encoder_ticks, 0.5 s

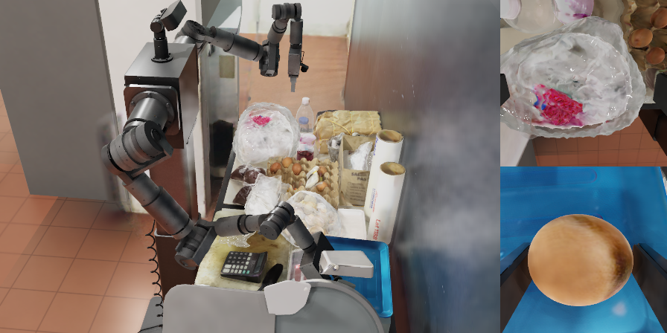R joints 124 -92 -65 -93 -8 88 -19, 591 -467 138, 56 -14 -82, -17 -98 5, 52. L joints -148 -62 126 -119 -78 134 -70, 420 401 371, 0 -2 -100, -3 -100 2, 80. Camera 449 -1623 1348, -8 82 -56, 99 10 0
3460,1006,1311,993,1952,3052,1835,52,367,1342,3478,698,1163,3568,1251,80

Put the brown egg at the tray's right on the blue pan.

3454,1010,1320,985,1939,3052,1841,50,367,1342,3478,698,1163,3568,1251,80
